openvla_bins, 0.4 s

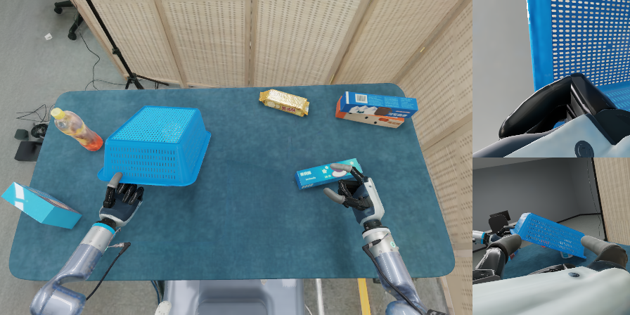R 236 53 628, -89 -45 5, 40 -71 58, 69, tips 11 88 126, 3 144 142, -6 84 87, -22 83 79, -40 84 73. L -306 37 671, 9 -98 -20, 1 -20 98, 1, tips -11 103 103, 3 114 133, 14 80 94, 26 83 71, 44 81 67. Camera 846, -3 -39 -92

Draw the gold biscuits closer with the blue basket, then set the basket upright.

111 124 126 126 99 152 167 128 128 128 128 128 128 128 128 128 128 128 128 128 128 128 125 160 112 128 128 128 0 128 128 128 128 128 128 128 128 128 128 128 128 128 128 128
